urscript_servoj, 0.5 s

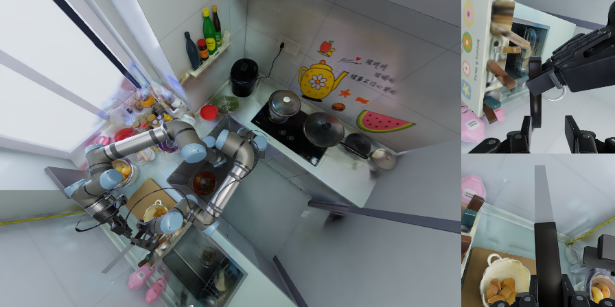R joints -302 -123 -56 -44 60 -21, -588 475 443, -28 77 -57, 51 63 59, 27. L joints -150 -77 69 -75 328 -212, -591 517 490, -69 -49 -52, -15 -61 78, 40. Camera -372 -5 1201, 27 3 -96, 2 -100 -3
servoj([-5.2762, -2.1467, -0.9776, -0.7727, 1.0538, -0.3720]) # right
rq_move(178) # right
servoj([-2.6243, -1.3519, 1.1971, -1.3078, 5.7263, -3.7076]) # left
rq_move(140) # left

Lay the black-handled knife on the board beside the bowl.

rq_move(255) # right
servoj([-2.6394, -1.3451, 1.1516, -1.2556, 5.7243, -3.7269]) # left
rq_move(139) # left
